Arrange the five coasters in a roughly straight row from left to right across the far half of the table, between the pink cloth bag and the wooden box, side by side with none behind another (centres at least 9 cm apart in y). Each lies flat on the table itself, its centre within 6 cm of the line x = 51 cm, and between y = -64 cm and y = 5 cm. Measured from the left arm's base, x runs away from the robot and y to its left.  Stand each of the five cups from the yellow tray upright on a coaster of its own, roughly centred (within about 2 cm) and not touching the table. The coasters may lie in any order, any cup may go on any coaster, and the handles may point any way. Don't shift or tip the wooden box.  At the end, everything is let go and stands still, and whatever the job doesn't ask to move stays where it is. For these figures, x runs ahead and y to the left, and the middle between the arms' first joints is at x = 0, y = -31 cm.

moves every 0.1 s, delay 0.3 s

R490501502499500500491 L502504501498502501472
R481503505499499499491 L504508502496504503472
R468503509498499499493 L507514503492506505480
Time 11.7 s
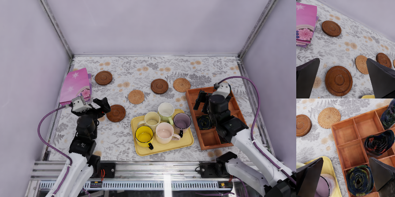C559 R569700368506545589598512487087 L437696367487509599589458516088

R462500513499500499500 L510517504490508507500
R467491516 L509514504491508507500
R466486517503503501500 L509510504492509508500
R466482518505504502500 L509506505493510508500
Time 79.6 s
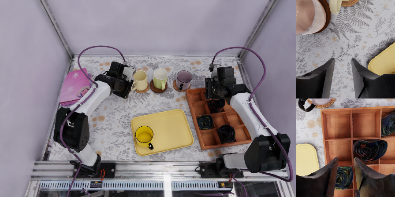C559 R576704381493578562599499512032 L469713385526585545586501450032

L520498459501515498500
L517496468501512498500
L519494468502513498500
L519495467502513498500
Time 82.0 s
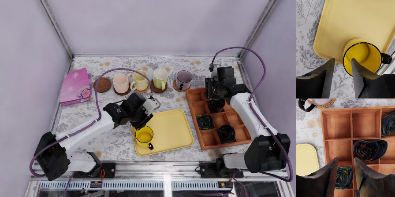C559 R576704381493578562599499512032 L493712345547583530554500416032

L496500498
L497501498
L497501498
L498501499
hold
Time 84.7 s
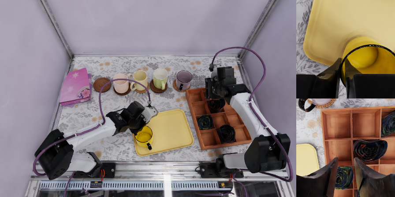C559 R576704381493578562599499512032 L491727344546584531555501416007

L507440504502501497494
L505450503502501497494
L502464499
L499478497
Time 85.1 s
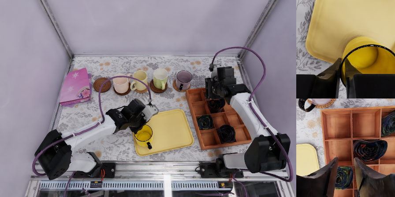C559 R576704381493578562599499512032 L492720345545584530555500417007

L499483497
L502481500502501497494
L504480501503501496494
L505481502503501496494
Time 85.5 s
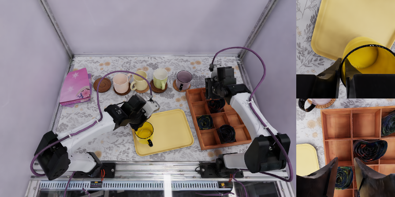C559 R576704381493578562599499512032 L491716344544585529555500417007

L505484502503501496494
L503491502
hold
L501502499
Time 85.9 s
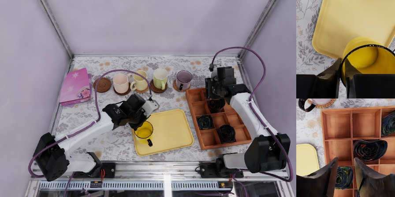C559 R576704381493578562599499512032 L492712344545584530555500417007

L501502499
L501502500
L501502500
hold
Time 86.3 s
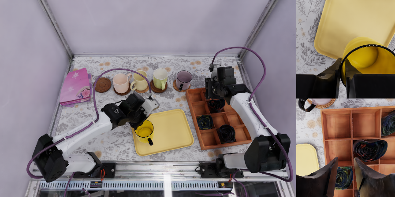C559 R576704381493578562599499512032 L492710344546583531555501417007

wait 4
L493500508500497501494
L486497515500494501494
L476494524500490501494
L469491531500487501494
L471491528499489501494
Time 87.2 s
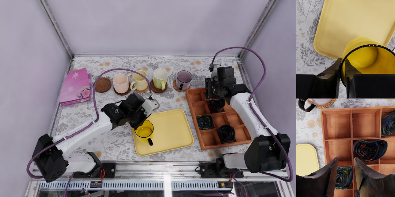C559 R576704381493578562599499512032 L492710345547583531555500416007

L471491527499489501494
L470492526498489501494
L467492528498488501494
L475494520498491501494
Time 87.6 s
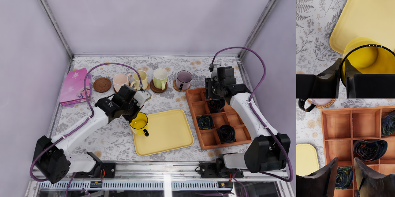C559 R576704381493578562599499512032 L482707355542582538567501425007

L475494521498491501494
L475494521498491501494
L469492527498488501494
L474493521499491501494
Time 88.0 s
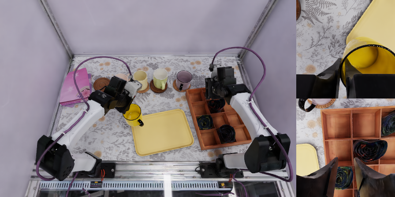C559 R576704381493578562599499512032 L474705363537582543575501434007

L475493520498491501494
L474493521498490501494
L468492527497488501494
L474494521498490501494
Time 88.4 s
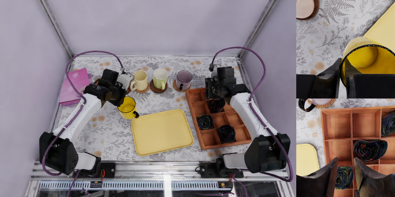C559 R576704381493578562599499512032 L466703371532582547582501442007

L473494520498490501494
L473494519498490501494
L467492526498487501494
L473494521498489500494
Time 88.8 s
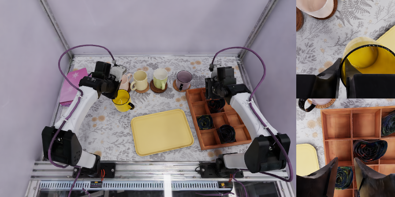C559 R576704381493578562599499512032 L459700379527583549587501451007

L473495520498489501494
L472494520498488501494
L466492525498486501494
L471494520498487501494
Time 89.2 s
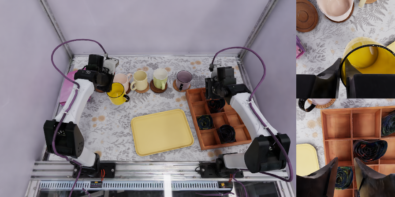C559 R576704381493578562599499512032 L450698388522583552592501461007

L470494520498486501494
L469495519497485501494
L464493525497483500494
L469495519497484501494
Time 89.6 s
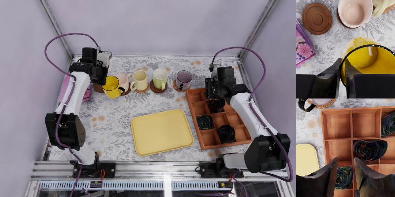C559 R576704381493578562599499512032 L443696396517583554595501469007

L467496518497484501494
L468495517496484501494
L464492522497482500494
L468494517497484501494
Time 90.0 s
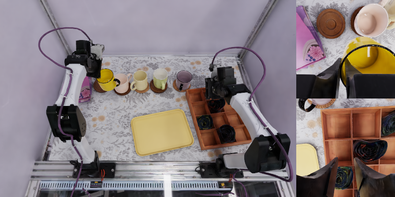C559 R576704381493578562599499512032 L434693404511583555598501479007

L467502515497482501494
L468507515496480501494
L472507514496481501494
L471519513497478501494
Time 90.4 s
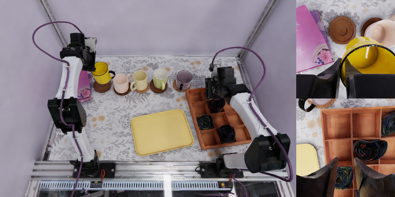C559 R576704381493578562599499512032 L426691413505582556600501490007

L473530508497476501494
L479526504498479501494
L483535504499479501494
L485542504499479501494
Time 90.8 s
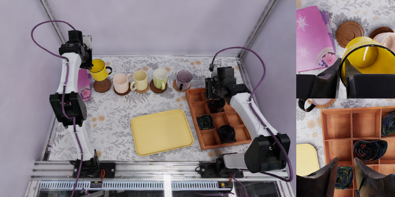C559 R576704381493578562599499512032 L421695418497584555600501504007

L487546503500479502494
L490531503501483502494
L491524507503487502494
L492519510504489502494
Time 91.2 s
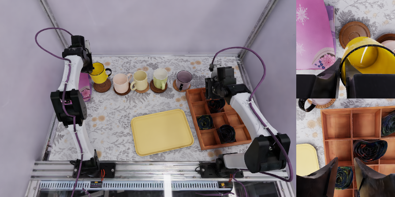C559 R576704381493578562599499512032 L418705418490585551599501517007

L493522509503490502494
L493524505501491502494
L494523503500492502494
L495519502500493502494
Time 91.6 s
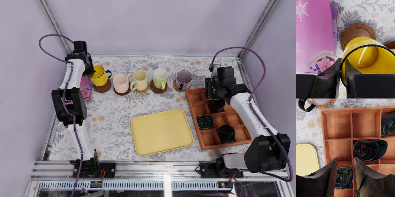C559 R576704381493578562599499512032 L417712419486585551596500527007

L495515503500494502494
L495514504500494502494
L495515503500495503494
L495515503500495503494
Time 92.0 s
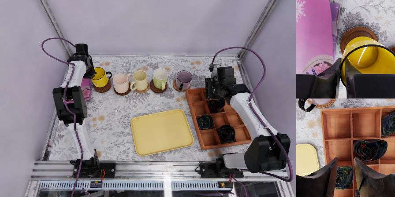C559 R576704381493578562599499512032 L416717420484585551596500529007

L495512502500495502494
L495510500500495502494
L496508499500495502494
L496507498500495502494
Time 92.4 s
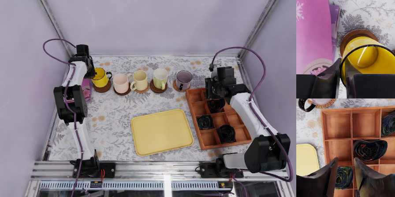C559 R576704381493578562599499512032 L416720422484584551596501529007

L496507497499495502494
L496507497499495502494
L497506497499496502494
L498504498499497501494
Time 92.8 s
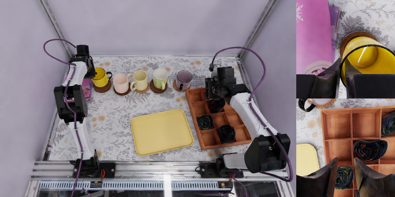C559 R576704381493578562599499512032 L415720422484584551595501530007

L499502499
hold
hold
hold
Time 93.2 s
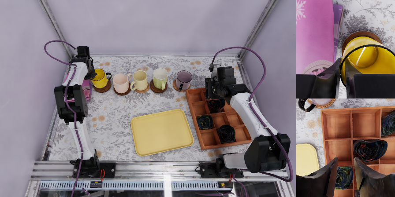C559 R576704381493578562599499512032 L414722421480585550594502533007

hold
L503504498
L505508495
L505510495
L503509495
L500501500
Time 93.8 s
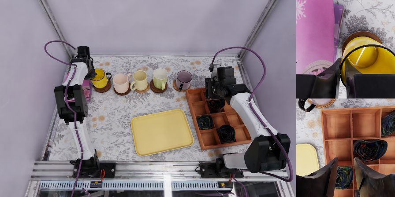C559 R576704381493578562599499512032 L415722421480585550594502534007

L498499501
L499499499501500501526
L499499498501500500526
L499499497500500500523
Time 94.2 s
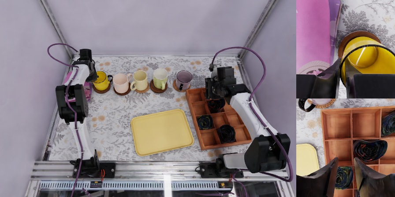C559 R576704381493578562599499512032 L416726421480585549594502533007

L499501493
L499502491
L499502491
L499500492
